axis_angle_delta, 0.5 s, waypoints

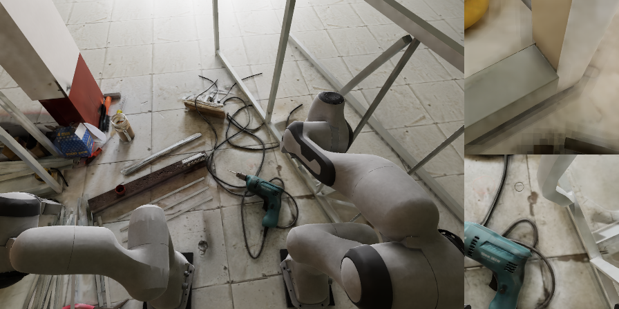R 323 -253 313, -3 2 -100, 0 -100 -2, 78. L 301 824 15, 43 -13 -89, -30 -95 -1, 11. Camera -186 38 1127, 54 -3 -84, -4 -100 1

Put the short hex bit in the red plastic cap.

left position: -0.9 -0.2 3.1; rotation: -0.79 -0.61 -0.05 0.5; gripper: 0.0
